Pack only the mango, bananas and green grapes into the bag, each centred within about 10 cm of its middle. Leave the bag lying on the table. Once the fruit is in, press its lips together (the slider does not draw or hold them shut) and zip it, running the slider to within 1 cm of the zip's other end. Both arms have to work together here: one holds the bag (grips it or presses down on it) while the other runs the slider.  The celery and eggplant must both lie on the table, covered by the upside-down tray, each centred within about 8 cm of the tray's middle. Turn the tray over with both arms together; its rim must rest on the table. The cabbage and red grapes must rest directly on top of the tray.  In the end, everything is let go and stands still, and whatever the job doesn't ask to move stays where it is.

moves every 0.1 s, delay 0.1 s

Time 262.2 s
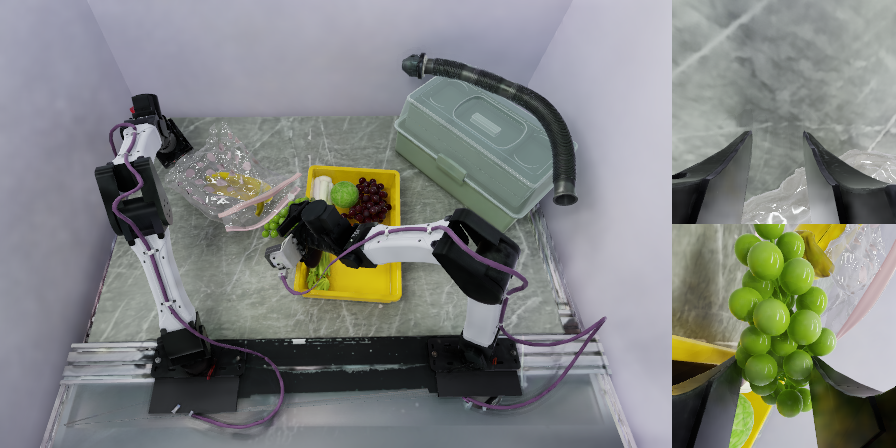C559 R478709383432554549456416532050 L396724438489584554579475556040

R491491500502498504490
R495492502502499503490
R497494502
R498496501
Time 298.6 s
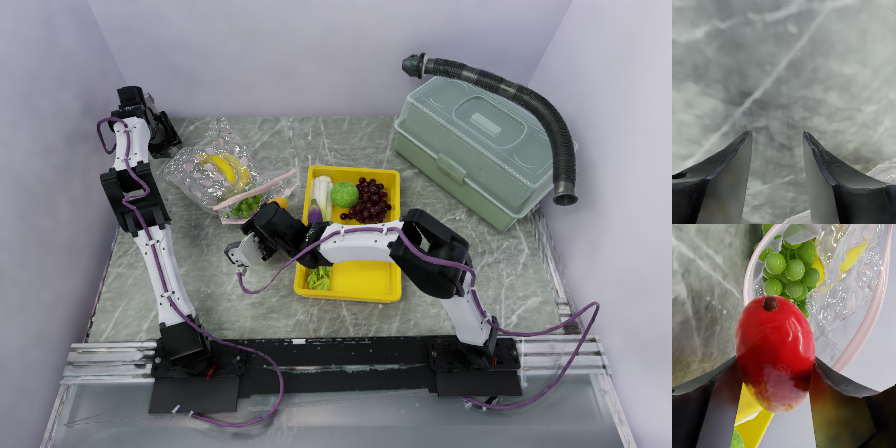C559 R460711385440557556457418538048 L386727448497583555586475543040

R498504509499507500490 L500502499
R499504509499507500490 L500502499
R499503509499506500490 L500502499
R499502509500505501490 L501502500
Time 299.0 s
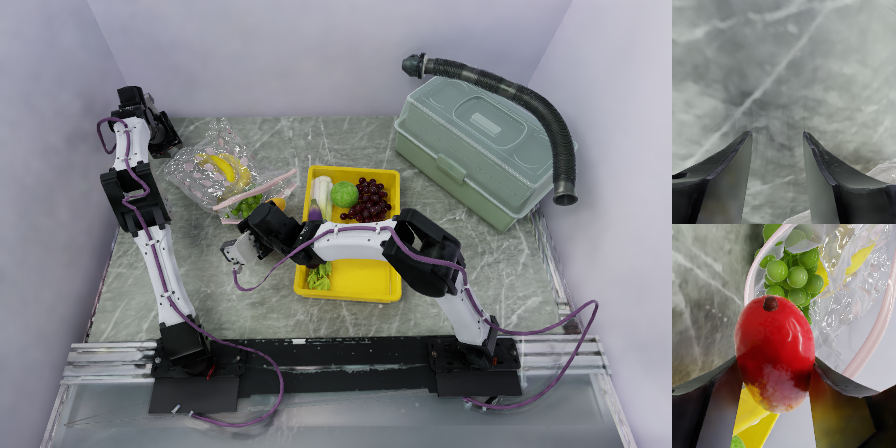C559 R459713386442559557457419540048 L386727448497583555586475543040

R497501510500504502490
R498501510500504502490
R496500510501504502490
R495500510501504502490 L499498500
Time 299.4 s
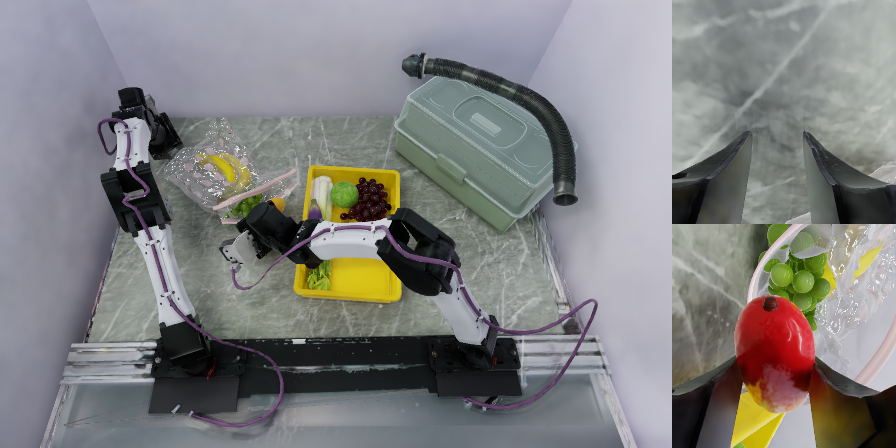C559 R458716388444560557457420541048 L387728448497584554586475544040

R494499509501503502490 L499498500
R495499509501503502490 L499498500
R496499510501503502490 L500498501
R495499510501503502490 L500498501
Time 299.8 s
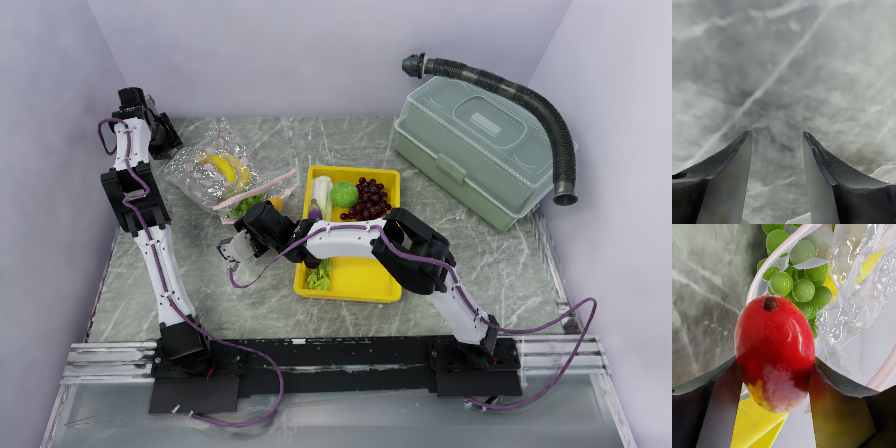C559 R456717389444559558457420541048 L387728448497584554586475544040

R495500511501503502490 L500498501
R495499510501502502490 L499498500
R495500509501502502490 L500498500
R494499509501501503490 L500498500
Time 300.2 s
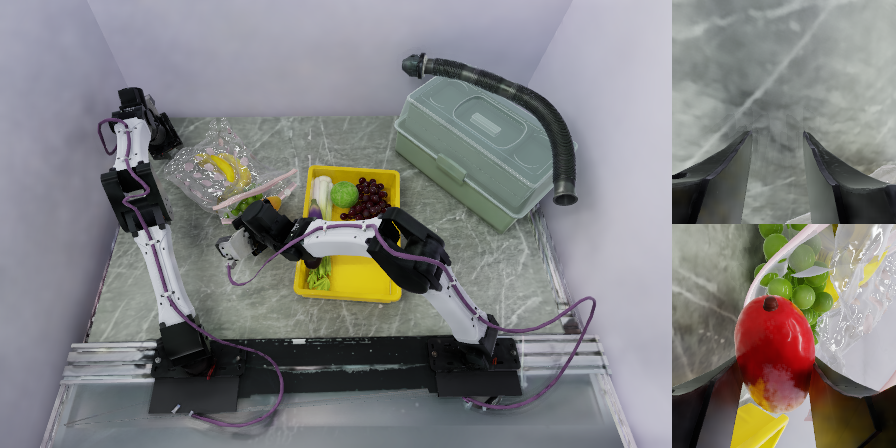C559 R455719391444559558457420541048 L387728448497584554586475544040

R492498510502500503490 L500498500
R491497509502499504490 L500498500
R490496510503499504490 L500498500
R488495510503498505490 L500498501
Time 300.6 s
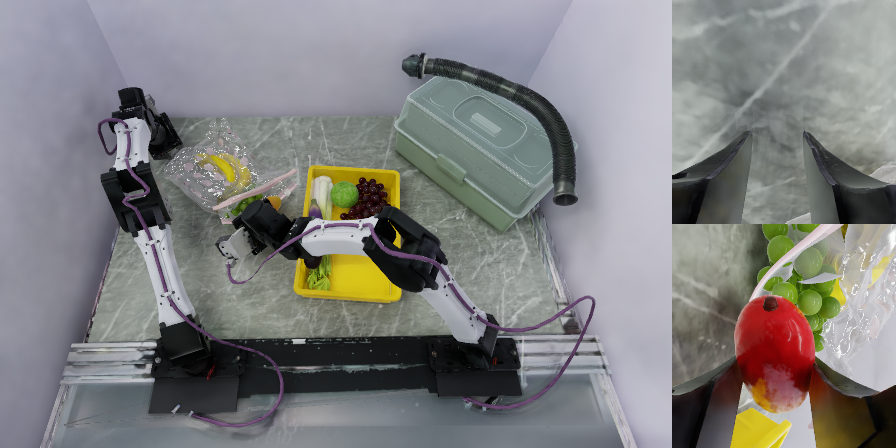C559 R454721392445560558457420541048 L387728448497584554586475544040

R487495510503498505490
R489494509503498505490
R489494509504497505490 L500498500
R488493509504496506490
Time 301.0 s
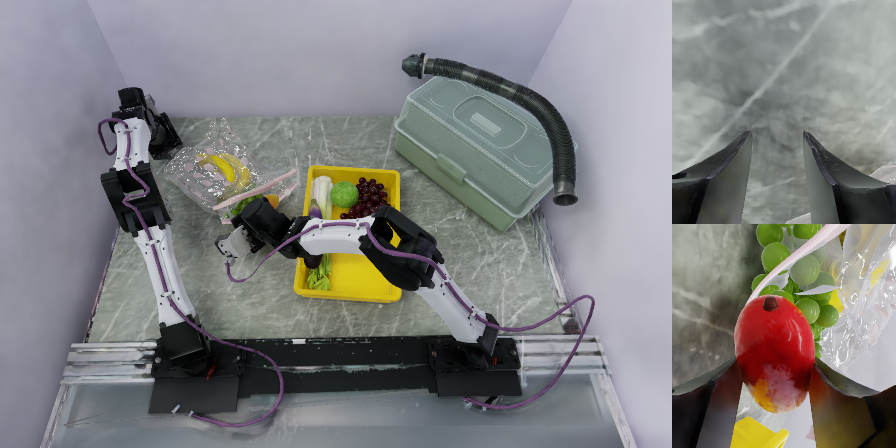C559 R453721394443558558458419540048 L387728448497584554586475544040

R487494511505495506490
R487494510504495506490
R487494510504495506490
R486495509504495506490
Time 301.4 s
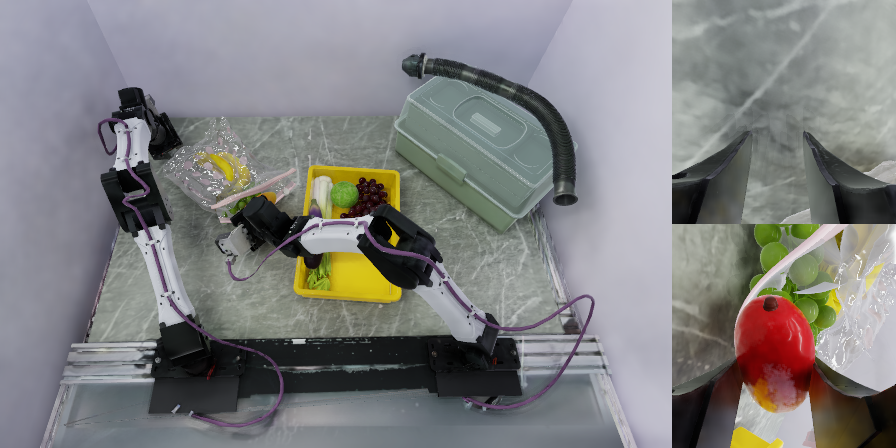C559 R451722396440556557458417537048 L387728448497584554586475544040

R486495509504495506490
R487495508503495506490
R487495508503495505490
R486495508503495505490
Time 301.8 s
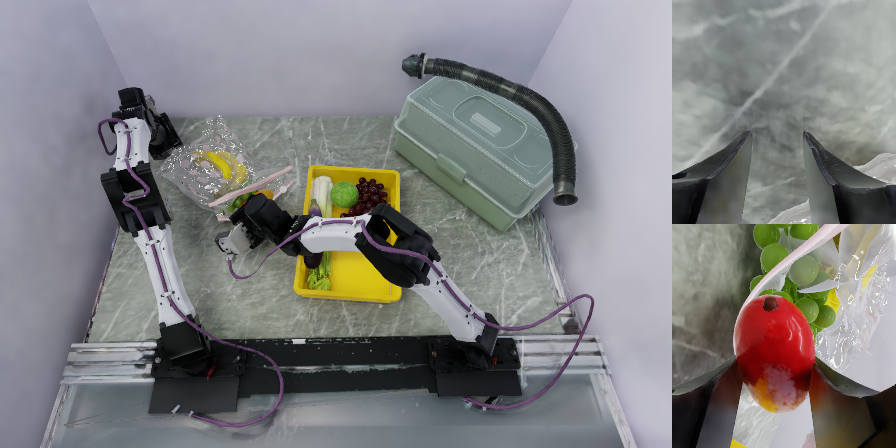C559 R449722398436553556459415533048 L387729448497584554586475544040

R485496509503495506490
R486496508503495506490
R488496506502495505490
R490496504502496504490 L501500497
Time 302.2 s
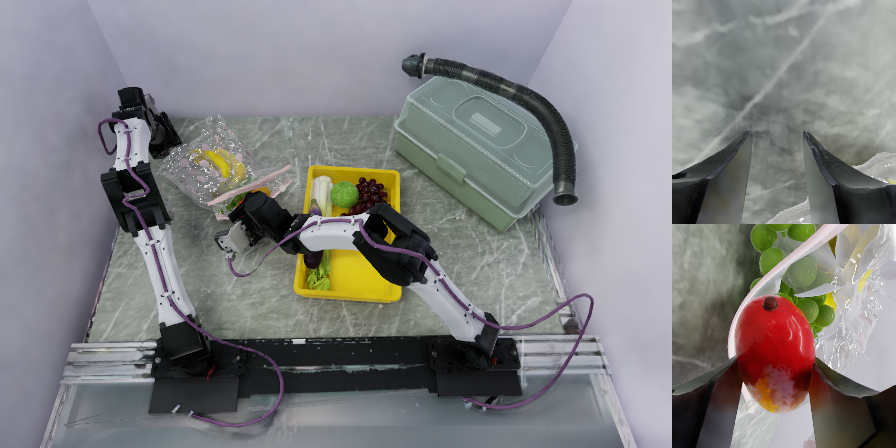C559 R447722400434551556460414531048 L386728449496583556587475543040

R491496503501497504490 L501500497
R491496502501497504490 L501500497
R491496502501497504490 L501500497
R492496502501497504490 L501500497
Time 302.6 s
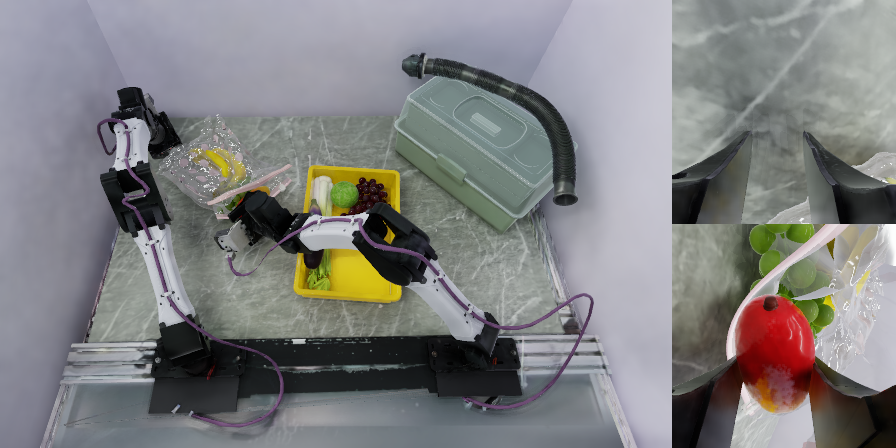C559 R447722400433550555460413530048 L386728448496583556586475544040

R493496501501497503490 L502500497
R494497500500498503490 L503500497
R494497499500498502490 L503500497
R495496499500498502490 L503500497
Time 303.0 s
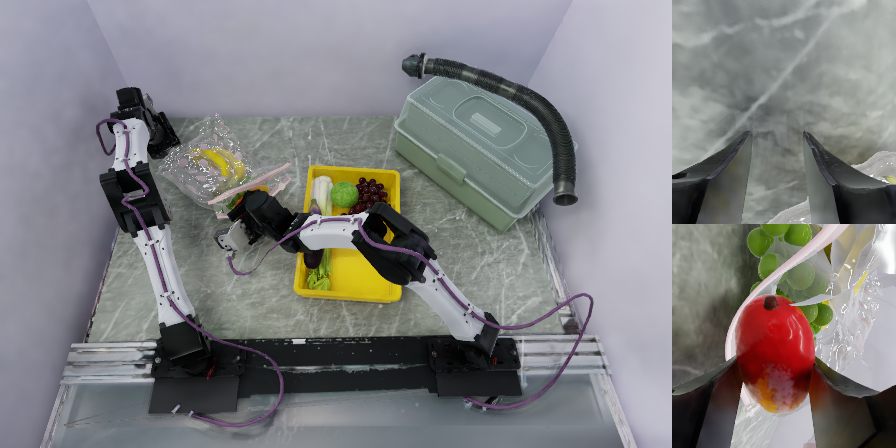C559 R446722401433549555461413530048 L385728448496583556586475544040

R495497499 L503500498
R495497499 L503501498
R496497499 L503500498
R496497498 L503500499
